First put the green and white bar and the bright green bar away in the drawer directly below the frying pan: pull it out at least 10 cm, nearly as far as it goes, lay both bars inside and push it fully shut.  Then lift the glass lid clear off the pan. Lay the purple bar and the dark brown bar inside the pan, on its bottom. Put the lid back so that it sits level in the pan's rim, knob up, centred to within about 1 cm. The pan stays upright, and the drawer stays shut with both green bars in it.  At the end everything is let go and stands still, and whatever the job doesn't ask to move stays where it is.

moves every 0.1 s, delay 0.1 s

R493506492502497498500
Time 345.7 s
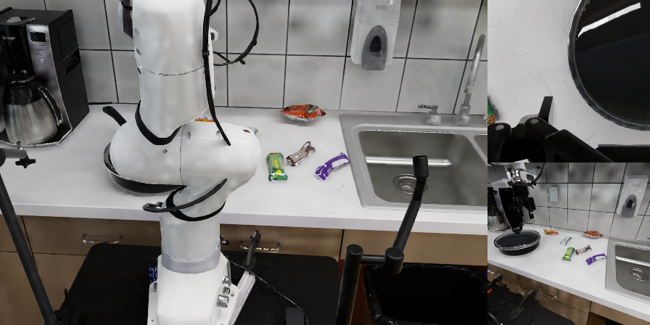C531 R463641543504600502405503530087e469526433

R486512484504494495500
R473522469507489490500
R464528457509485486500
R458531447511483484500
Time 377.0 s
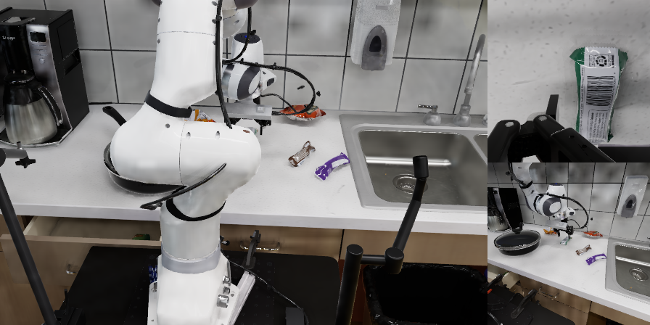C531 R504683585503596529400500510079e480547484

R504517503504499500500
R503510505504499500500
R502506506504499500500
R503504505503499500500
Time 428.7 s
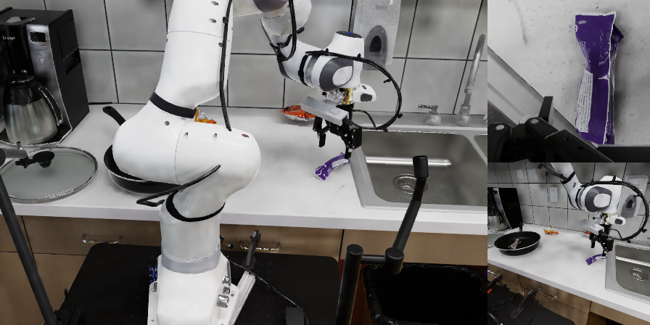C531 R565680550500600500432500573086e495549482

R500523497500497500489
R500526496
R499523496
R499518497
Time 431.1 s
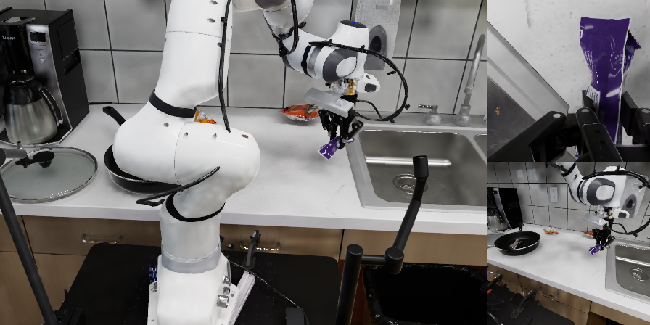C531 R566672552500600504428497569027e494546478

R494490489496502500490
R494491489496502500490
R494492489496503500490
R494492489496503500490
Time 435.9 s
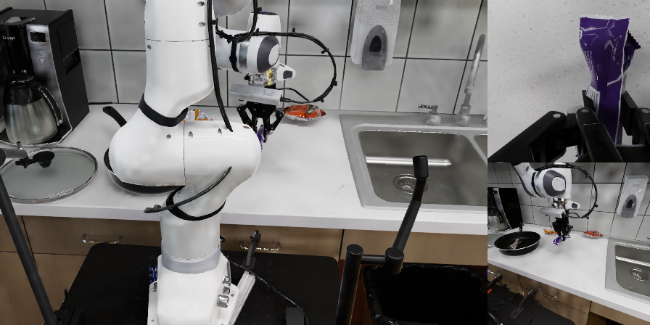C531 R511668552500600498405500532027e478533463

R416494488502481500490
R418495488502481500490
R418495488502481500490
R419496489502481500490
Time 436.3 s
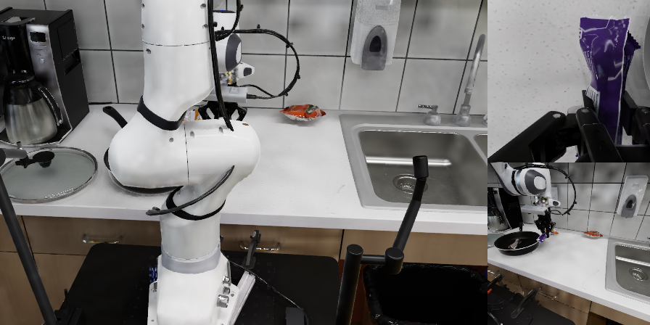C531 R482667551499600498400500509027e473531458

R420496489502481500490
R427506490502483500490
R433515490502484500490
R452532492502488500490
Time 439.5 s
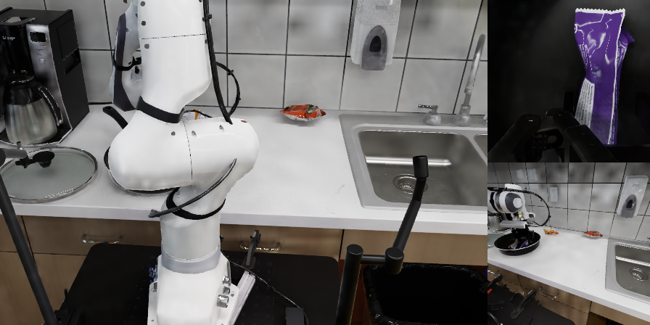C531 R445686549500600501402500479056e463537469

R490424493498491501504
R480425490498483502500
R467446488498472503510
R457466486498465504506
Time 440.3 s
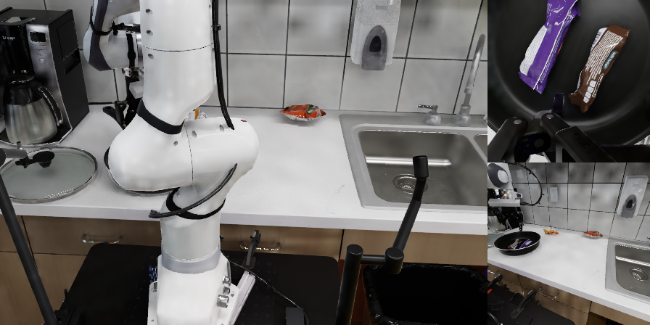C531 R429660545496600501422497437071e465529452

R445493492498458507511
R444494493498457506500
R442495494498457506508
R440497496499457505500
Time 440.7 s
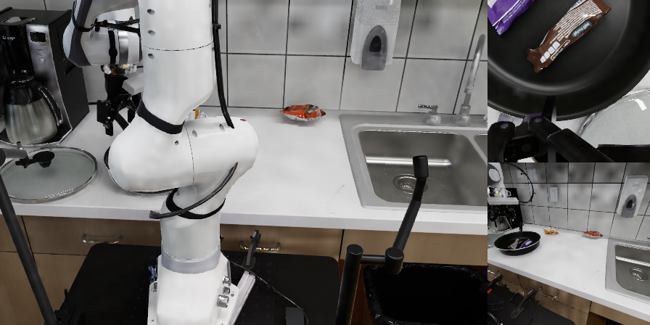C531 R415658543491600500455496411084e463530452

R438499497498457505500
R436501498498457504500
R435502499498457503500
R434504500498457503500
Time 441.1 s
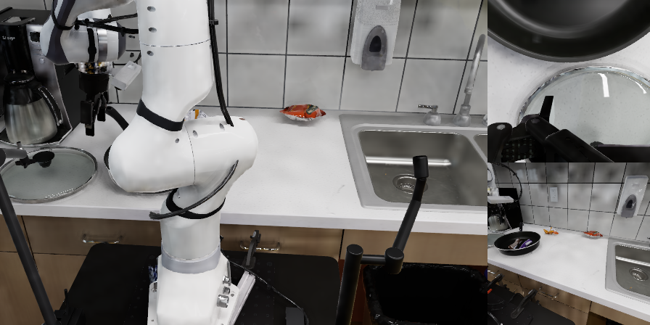C531 R398657541489599498496498400086e459532456

R434505502498457502500
R435505503498457502500
R436509503498457502500
R436512503498457502500
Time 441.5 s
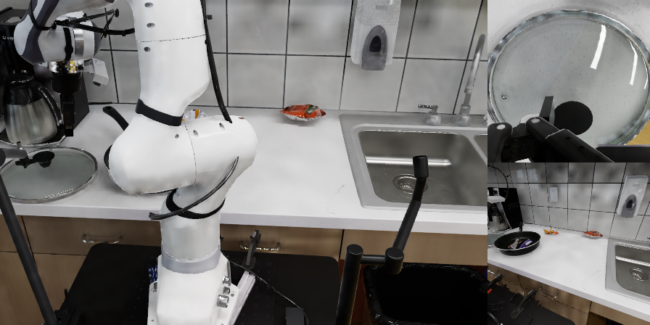C531 R380657541488599494538499407086e453536463

R446522502498465502500
R455530501498472502500
R470531501497482501500
R480527502498488500500
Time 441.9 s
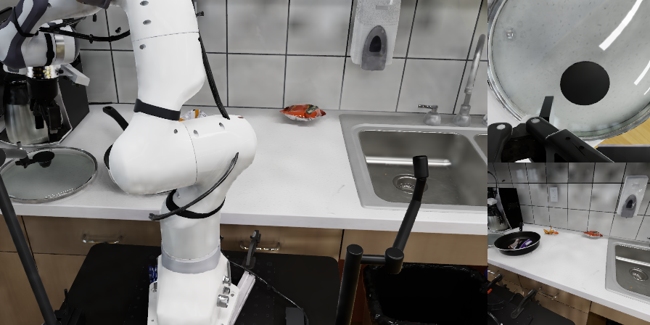C531 R366663540489599491565500424086e447542471

R486519503498493501500
R489512503499495501500
R490506503500496501500
R491503503500497501500
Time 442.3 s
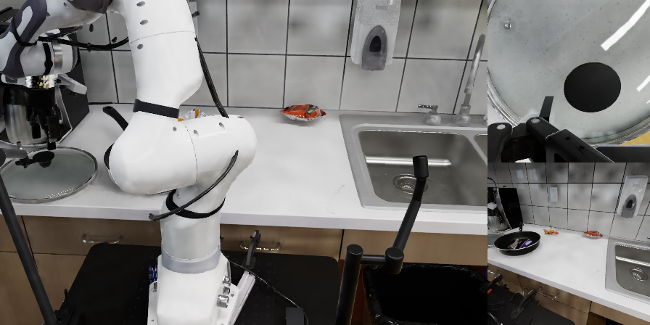C531 R364669540490599489569499428086e445546475

R491501502500497501500
R492501502500497501500
R492502502500497501500
R492502501500497501500
R493502501
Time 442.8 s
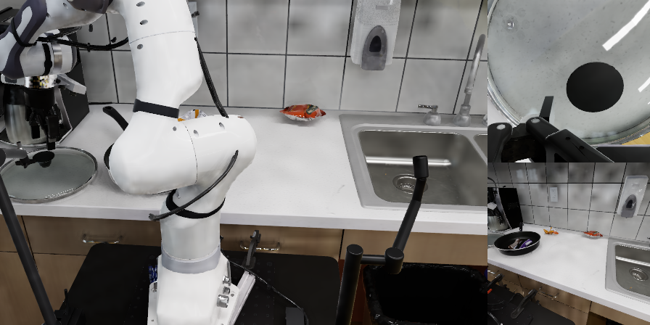C531 R363668541490599489570499428086e445546475

R495502502
R498502502
R500501502
hold
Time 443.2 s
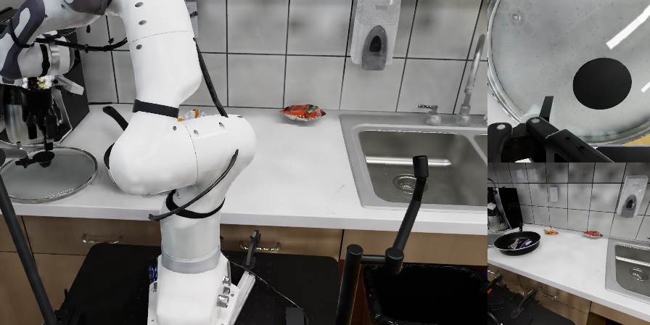C531 R361669541489599489571500430086e444547476

hold
R500499498
R500499498
R501499498
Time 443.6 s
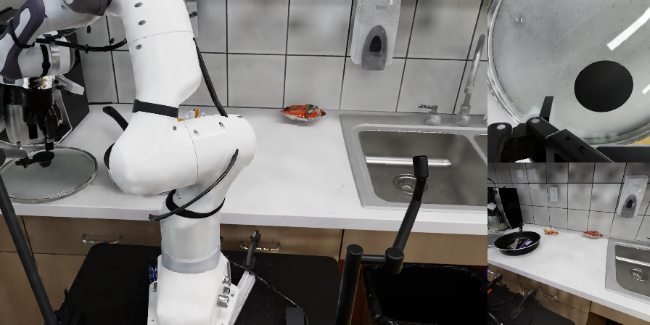C531 R362669541489599489571500430086e444547476

R501499498
R501499499
R501499499
R502499499
R502499499
R502499499
R501499499
R501499499
R501499499
R501499499
R502507498
R503516498
R502522497
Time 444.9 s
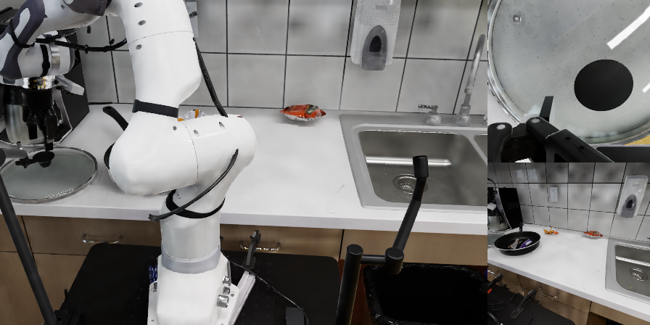C531 R362670541489599489571500430086e443548476

R500526498
R497524500
R496521501
R496516503
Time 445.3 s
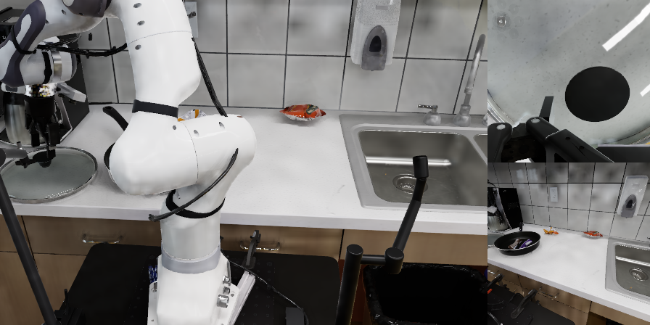C531 R363675539490599487571498430086e443549477

R497512503
R497509504
R497507504
R497507504
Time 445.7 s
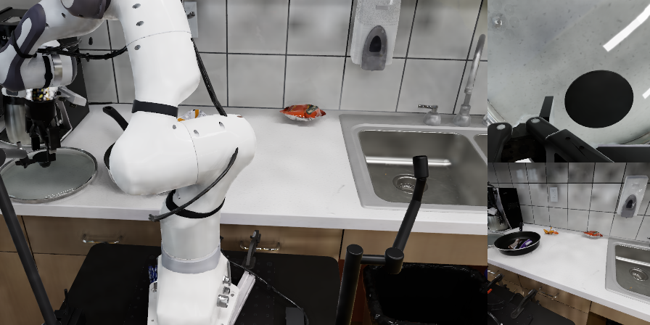C531 R362677539490599487571498429086e442550478

R497507504
R497507504
R498506503
R499505502
R500502501
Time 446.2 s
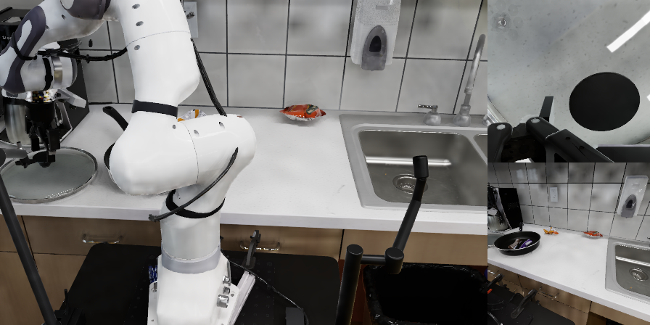C531 R362678540489599488571500430086e442550479

hold
hold
hold
R500498500500501500460
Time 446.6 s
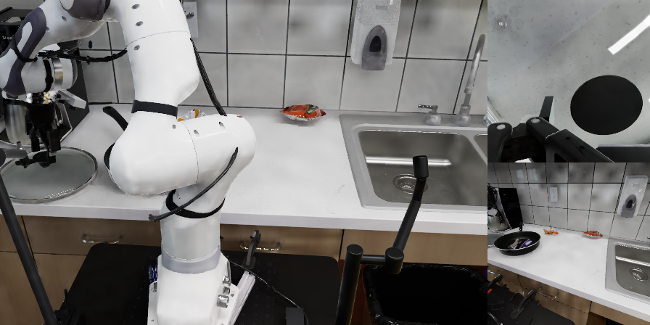C531 R362679540489599489571500430086e442551479

R500498500500501500460
R500498500500501500460
R500498500500501500460
R500486500500501500460
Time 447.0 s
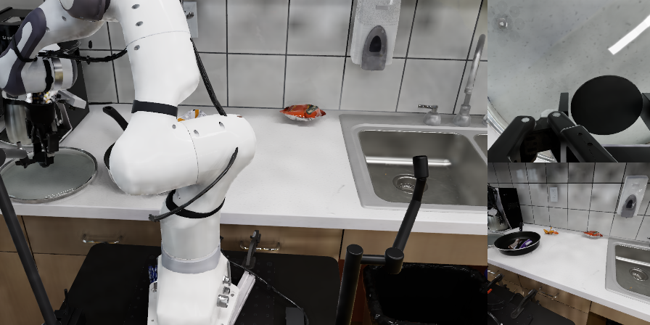C531 R362679540489599489571500430061e442551479

R500474500500501500460
R500456500499501500460
R500438500499501500460
R500431499
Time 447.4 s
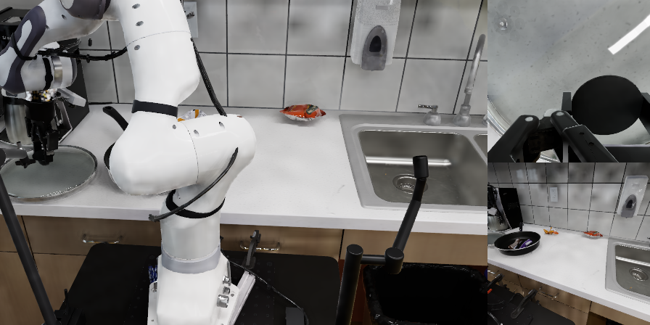C531 R362676541489599489571500430059e442549478

R499431498
R499444496
R499457495
R499469495497501501490
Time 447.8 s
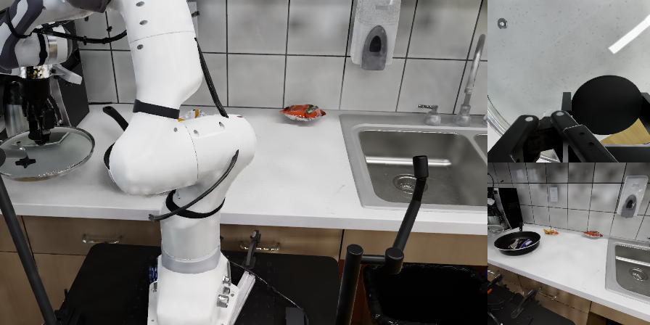C531 R362661542490599491572501430059e445544473

R498476495497501501490
R498480496497501501490
R497482496497502501490
R497482497497502501490
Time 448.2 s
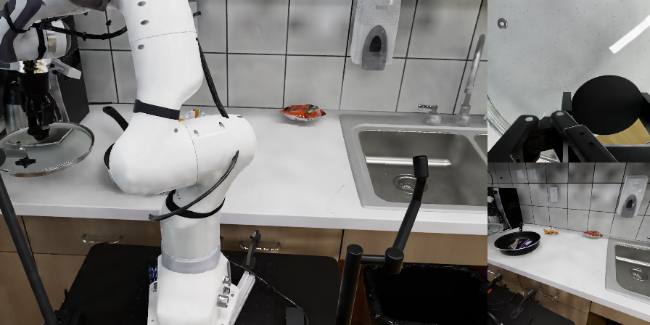C531 R362658541490599491572501430059e446543471

R497482497497501501490
R497482497497501501490
R498484498
R499488499
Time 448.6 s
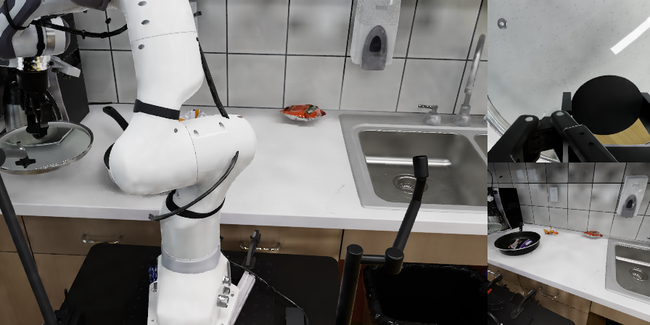C531 R361656541490599489571500430059e446543471

R500494499
hold
R500503499
R500504499
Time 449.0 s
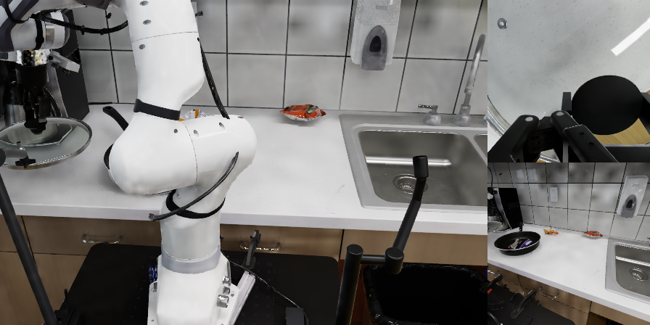C531 R361653541489599489571499429059e447542471

R500503500
R500503500
R513503501500502500490
R526503502500505500490
R550503505501509500490
R569500507502512500490
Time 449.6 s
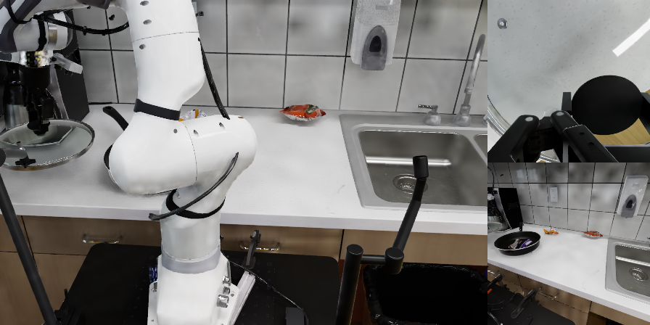C531 R365654541490599487569498427059e448541470

R584497507503514500490
R591495506504515500490
R592494504504515500490
R591494502504515501490
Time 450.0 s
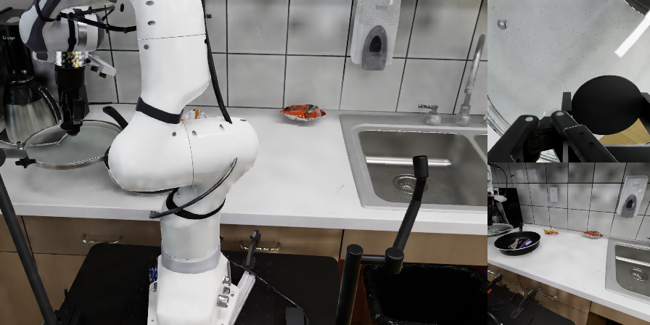C531 R387656544489599487557496418059e456536465

R590494502504514501490
R589495502505514501490
R587495503505514501490
R585496503504514501490
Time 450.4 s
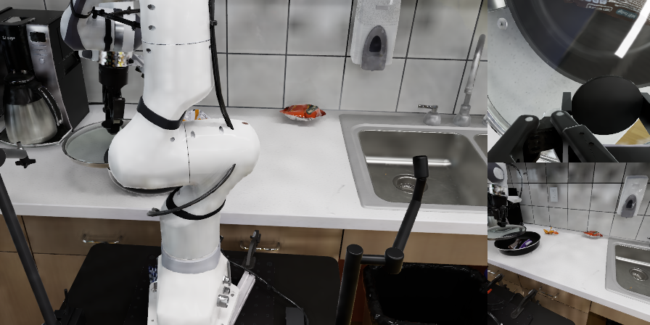C531 R414655545487599489542496409059e463532457

R568503502504511501490
R551511502504508500490
R528516501504504500490
R512517500504501500490
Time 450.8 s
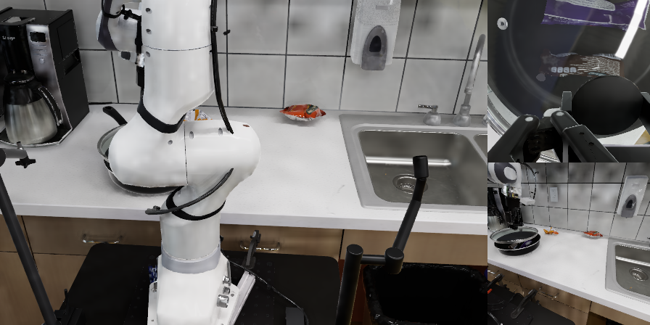C531 R435657545486599492530496405059e467530453

R504513501504499501490
R501510504503499501490
R500506505503499501490
R500504506503499500490
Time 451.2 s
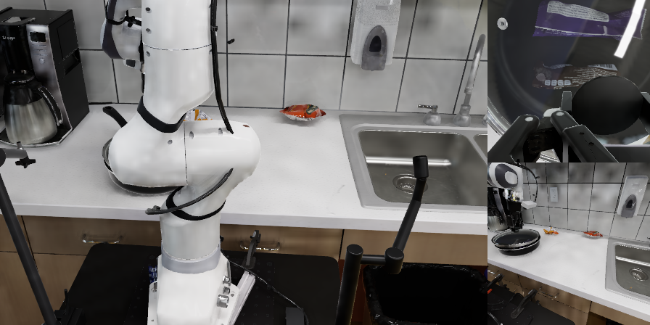C531 R437661544485599492528497404059e468530453

R501502506504498500490
R501501506504498500490
R501501506503498500490
R501501505503498500490
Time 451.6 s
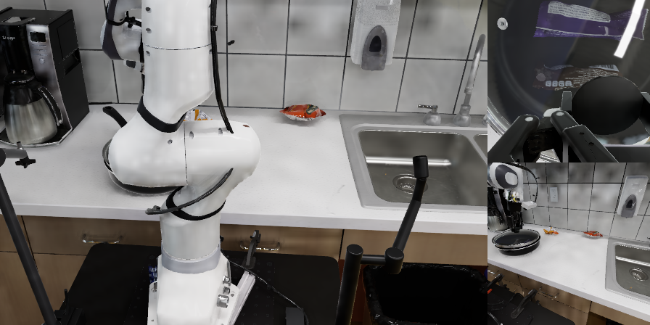C531 R437661545485599493528497404059e468530454

R501501504
R501502502
R501501501
hold
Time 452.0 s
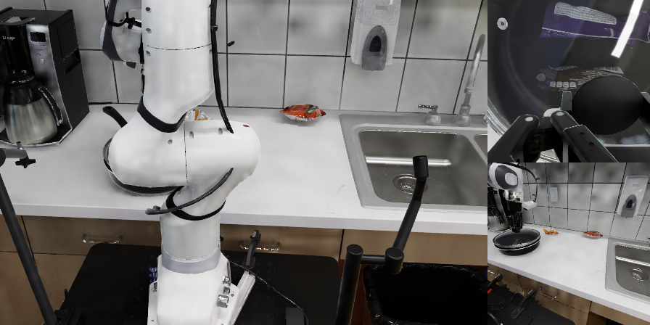C531 R437662546485599495530499404059e467530454

hold
hold
R500502500
R499504500
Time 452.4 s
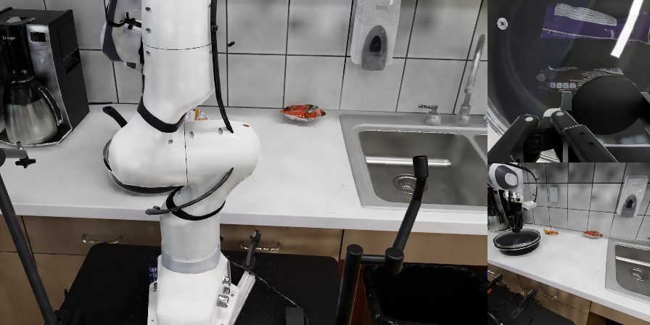C531 R437662546485599495530500405059e467530454

R499506500
R499508500
R500507500
R500506500
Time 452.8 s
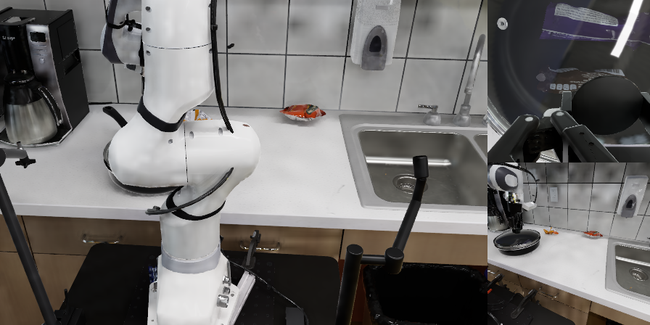C531 R437663546485599495530500405059e467530455

R500504500
R499502501
R499502501
R499502501
R499502501
R499502501
R499502501
R499502500
R499502501
R499502501
R499502501
R499502501
R499502501
R499502501
R499502501
R499502501500500500529
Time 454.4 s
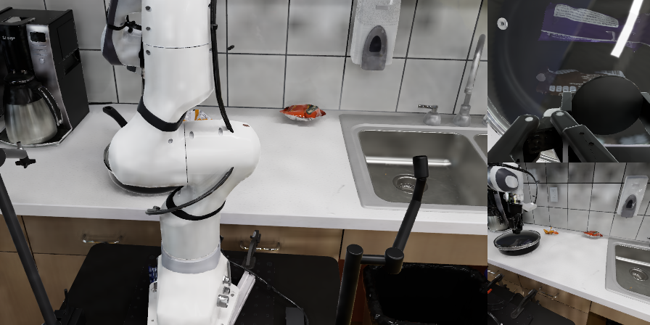C531 R437664546486599495530499405059e467530455

R499501501500500500529
R499501501500500500529
R500502498499500500521
R501491496499500500512
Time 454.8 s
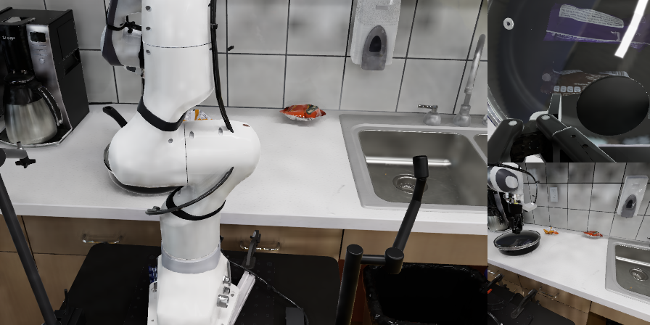C531 R437664547485599496530501405080e467530456

R501479496499500499500
R502463496500500496500
R503449493501500492500
R505448491501501489500
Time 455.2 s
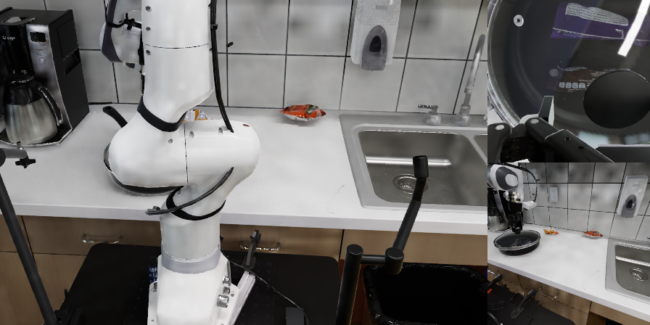C531 R436660548486599497530502405087e467530454

R506452488501501488500
R507464487501502489500
R509475488500502491500
R510483489499502492500
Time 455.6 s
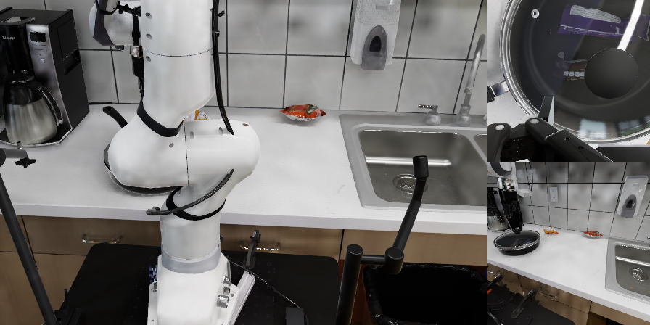C531 R435648548494600500531502405087e467528447

R510488490499502493500
R510491491499502495500
R509492491498502495500
R509493490498502496500
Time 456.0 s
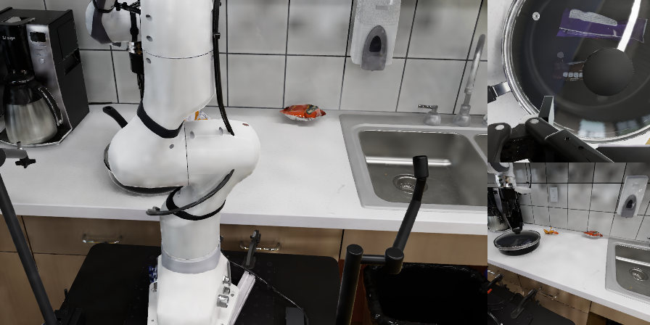C531 R435646548497600501531502405087e467528445

R509493491498502496500
R509493491498502496500
R509493491498502496500
R507494492499501497500
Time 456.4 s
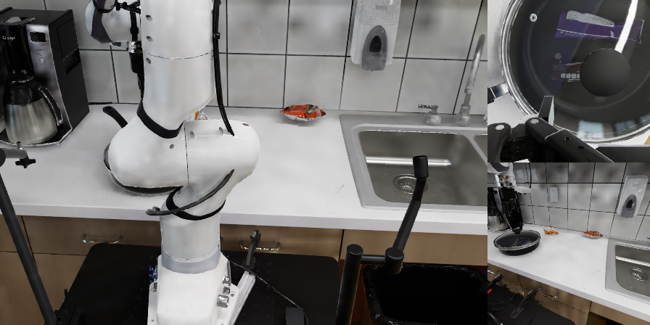C531 R436646547498600500530501405087e468528445

R505495495
R503498497
R502501498
R501503498
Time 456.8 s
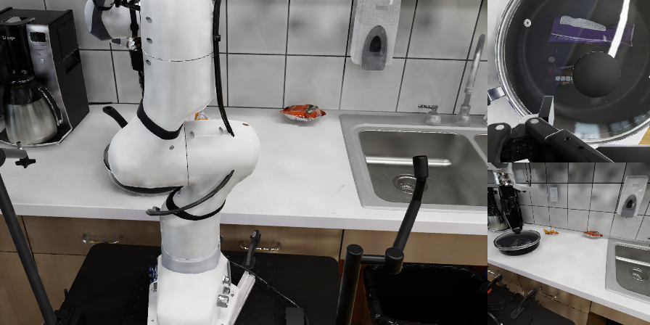C531 R437644546500600500530500405087e468527443

R501503498
R501502499
hold
hold
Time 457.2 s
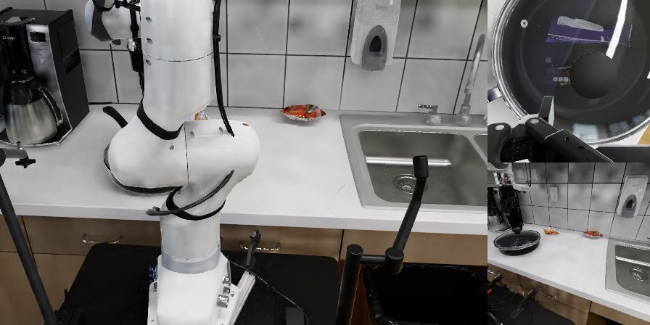C531 R437644545500600499530499405087e468527443

hold
hold
hold
hold
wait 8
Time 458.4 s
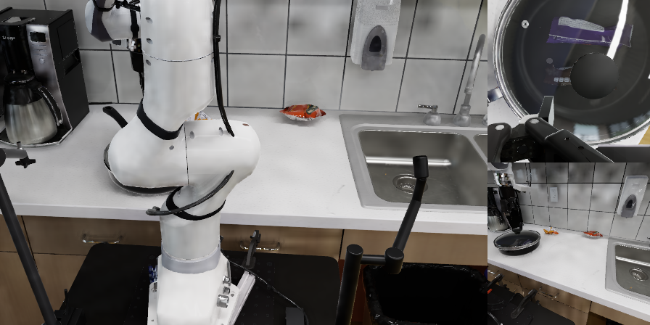C531 R438644546500600500530500404087e468527443

done
